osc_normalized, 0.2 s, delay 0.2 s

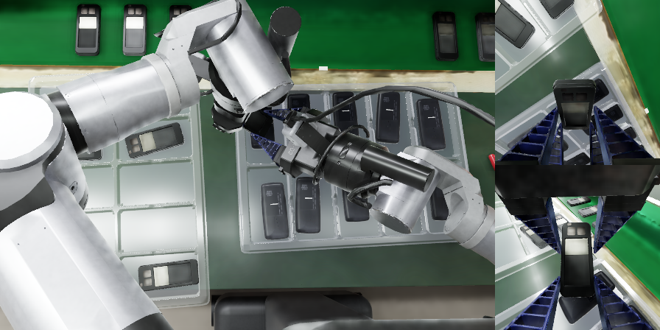R 366 123 83, 48 76 -44, 86 -50 9, 47. L 389 162 101, 10 1 -99, 86 -50 9, 50. Camera 144 196 862, 18 -6 -98, -1 -100 6

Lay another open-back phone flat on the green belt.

[-0.004, 0.004, 0.002, 0.000, 0.000, 0.000, 0.28, 0.005, 0.000, 0.012, 0.000, 0.000, 0.000, -0.19]
